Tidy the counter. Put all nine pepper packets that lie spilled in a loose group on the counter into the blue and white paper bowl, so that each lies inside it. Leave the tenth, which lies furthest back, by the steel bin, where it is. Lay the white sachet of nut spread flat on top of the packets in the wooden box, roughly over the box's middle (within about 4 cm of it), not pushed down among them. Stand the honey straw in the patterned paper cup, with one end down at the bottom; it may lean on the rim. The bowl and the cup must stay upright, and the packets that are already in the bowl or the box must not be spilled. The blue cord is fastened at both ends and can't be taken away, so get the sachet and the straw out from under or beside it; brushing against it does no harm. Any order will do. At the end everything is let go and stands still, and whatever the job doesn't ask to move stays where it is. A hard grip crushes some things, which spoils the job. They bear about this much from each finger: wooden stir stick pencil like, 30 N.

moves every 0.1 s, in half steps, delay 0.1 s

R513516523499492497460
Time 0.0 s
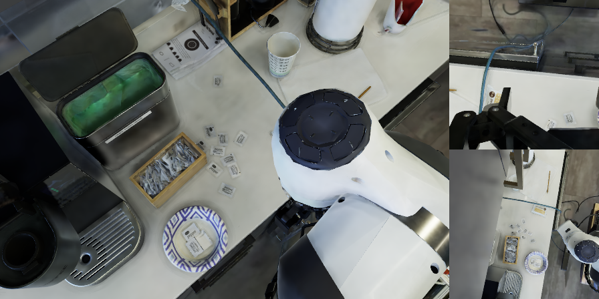C569 R534646284521598505429519432089e602562196

R525530546497482495460
R547556587494460492460
R565578623492442487460
R575594643489424484460
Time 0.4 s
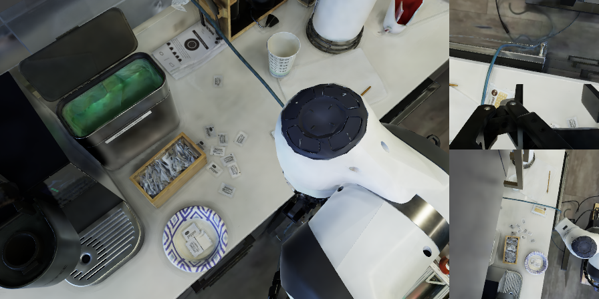C569 R540651292524597507441520422055e600561201

R578600650485412480467
R576600652484400478477
R574598651485394476487
R572596650485390476500
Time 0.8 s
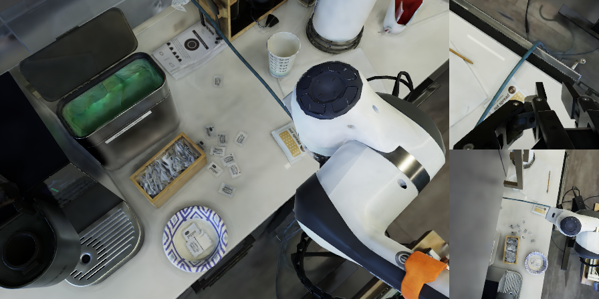C569 R552666314530594513485518403022e594559213

R573596649483390475500
R573596649485394476500
R573596653487400477500
R570596650488414479500
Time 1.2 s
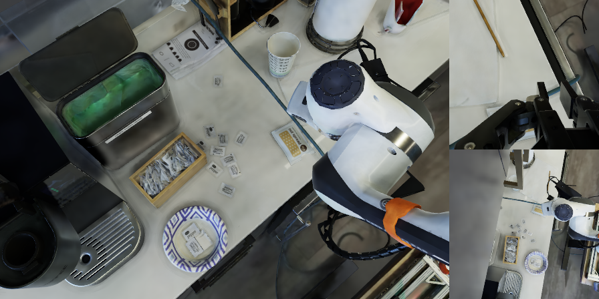C569 R564680334532592522540508409022e588559228

R565598646489424482500
R554592630494448487500
R544586616497466491500
R530570592500482494500
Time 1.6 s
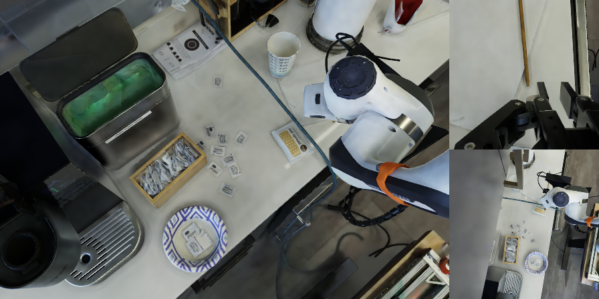C569 R573694350531591527565500424022e582563244

R521554577501488496500
R511530554503492499500
R506512540504494499500
R503498528504494499500
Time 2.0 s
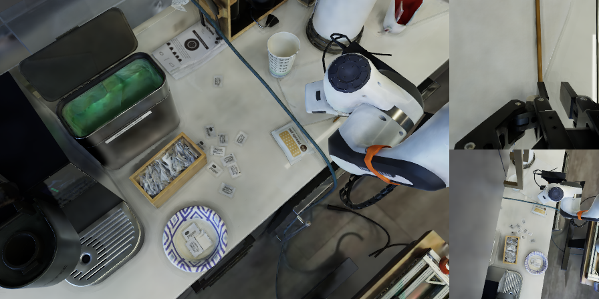C569 R576702357531591527567498426022e578567253

R503492522504496501500
R503492518
R503494518
R504496514
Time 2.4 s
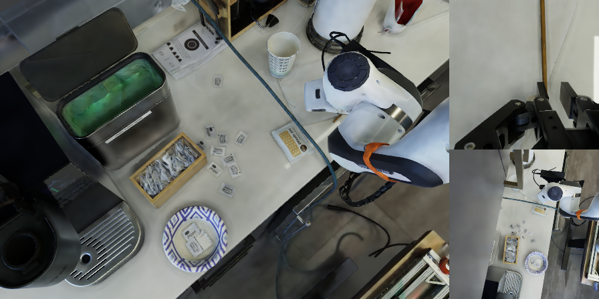C569 R576701359531591528568499427022e578568254

R503498509
R503500505
hold
hold
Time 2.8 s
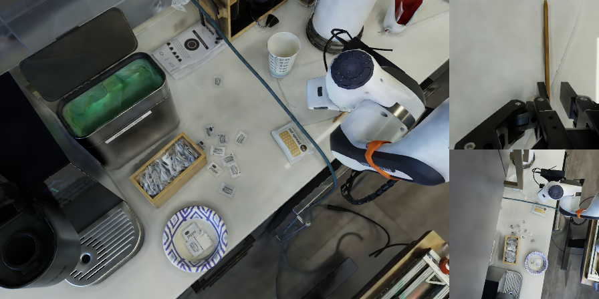C569 R576701360530591529568500427022e578568254

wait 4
R498506499
R499512497
R501514498
R501518498
R501518498
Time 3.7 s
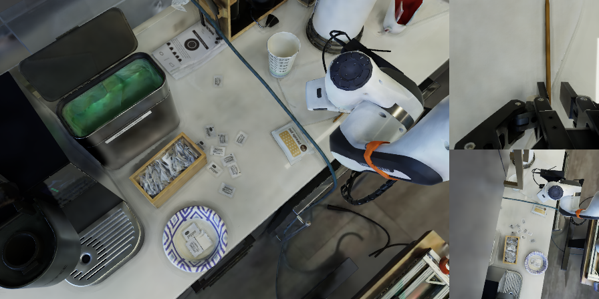C569 R576703360530591529569500428022e577569255

R501516498
R501516498
R500518500
R500516500
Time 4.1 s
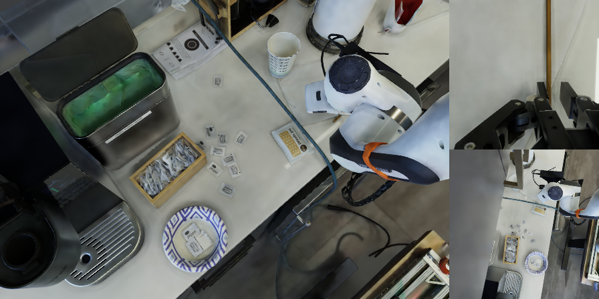C569 R576705360530591528570499429022e577570257

R500518500
R500518500
R500516500
R499514502
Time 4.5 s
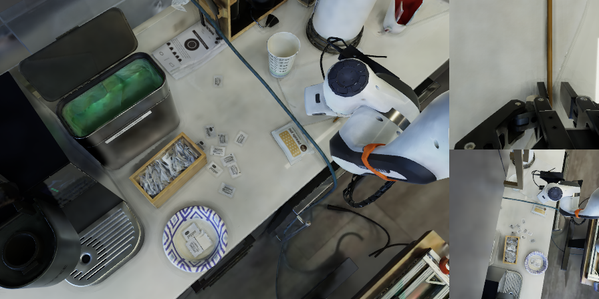C569 R576708359530591528570499429022e576571258

R499510502
R499510502
R499510502
R500510500
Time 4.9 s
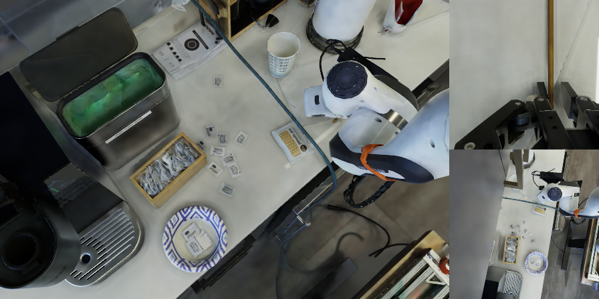C569 R576709360530591528570499429022e576571259

R500510500
R500510500
R500514500
R498516499
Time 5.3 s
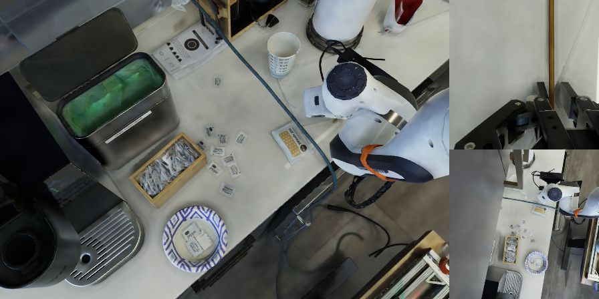C569 R576710360530591529570499429022e576571260

R498520499
R498522499
R500500500500500500500
hold
